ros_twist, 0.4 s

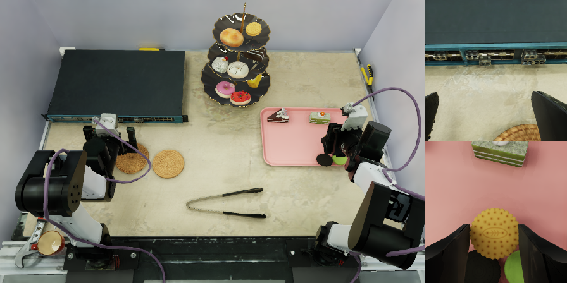R 331 -376 68, 83 10 -54, 12 -99 -1, 45. L 369 299 53, 97 -2 -23, -2 -100 -3, 88. Camera -147 16 954, 47 -2 -88, -2 -100 1

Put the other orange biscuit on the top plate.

right_twist: {linear: {x: 0.000, y: 0.001, z: 0.000}, angular: {x: 0.00, y: -0.01, z: 0.00}}
right_gripper: {position: 0.036}
left_twist: {linear: {x: 0.000, y: 0.000, z: 0.000}, angular: {x: 0.00, y: 0.00, z: 0.00}}
left_gripper: {position: 0.088}
